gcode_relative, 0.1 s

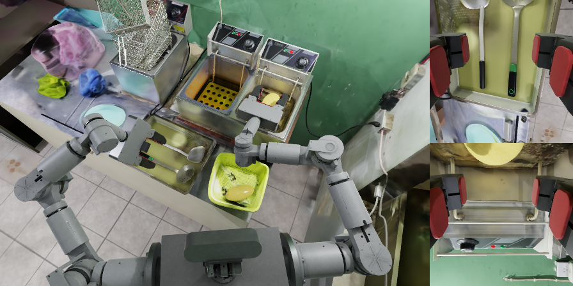R 752 -311 273, 79 -45 -42, 49 87 0, 106. L 515 270 190, 21 -20 -96, -82 50 -29, 106. Camera -14 12 1239, 47 -2 -88, -7 -100 -2

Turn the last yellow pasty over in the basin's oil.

T1 G91 G1 X-13.6 Y6.2 Z12.2 A1.0 B3.4 C1.8 S106.0
T2 G91 G1 X0.0 Y0.0 Z0.0 A0.0 B0.0 C0.0 S106.0
